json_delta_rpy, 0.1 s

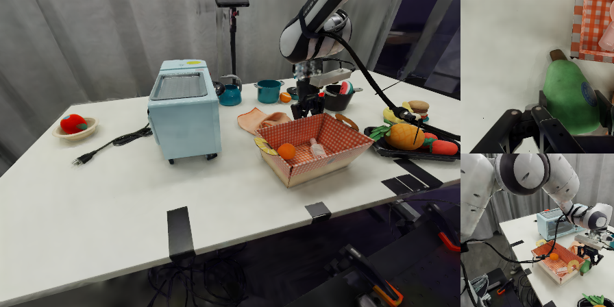R 584 -103 32, -31 -3 -95, -8 100 -1, 51. Camera 147 383 393, 72 -28 -63, -39 -92 -4

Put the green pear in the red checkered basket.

{"arm": {"position": {"x": 0.6, "y": 0.0, "z": 1.7}, "grip": 0.13}}
